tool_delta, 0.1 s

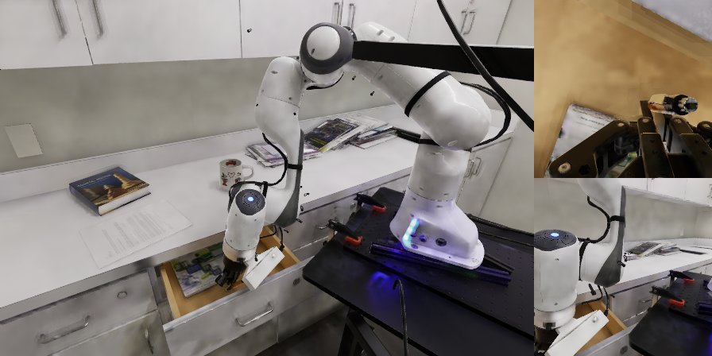R -108 665 583, -20 97 16, -58 1 -81, 11. Camera 555, 0 47 88, 100 0 0

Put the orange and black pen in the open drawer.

R470508499493498478489
